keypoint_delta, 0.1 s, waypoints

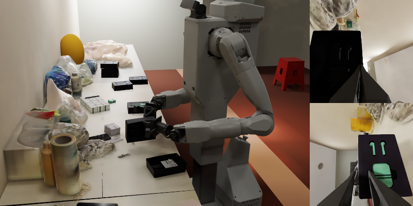R -51 724 1742, -32 10 -94, -1 99 10, 35. L -57 722 1688, -82 -10 57, 5 -99 -10, 2. Camera 897, 0 34 94, 100 0 0

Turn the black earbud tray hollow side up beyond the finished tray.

R501500510500497499499506501 L500499500499506500500497499
